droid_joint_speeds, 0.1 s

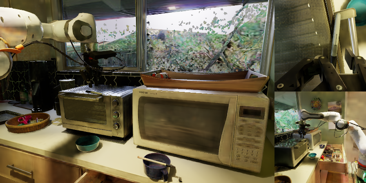R joints -7 33 16 -52 -7 91 -79, 731 34 304, 10 3 -99, -99 10 -10, 36. Camera 52 -625 438, 85 49 -19, 50 -87 -1

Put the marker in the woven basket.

[0.00, 0.00, 0.00, 0.00, 0.00, -0.01, 0.00, 0.60]
